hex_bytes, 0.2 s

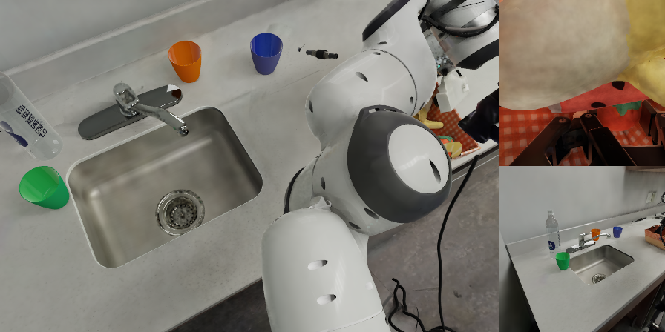R 272 731 525, -55 83 -2, -63 -43 -64, 44. Camera 769, 0 90 44, 100 0 0

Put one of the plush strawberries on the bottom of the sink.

8058027DF7F680C7F3F35
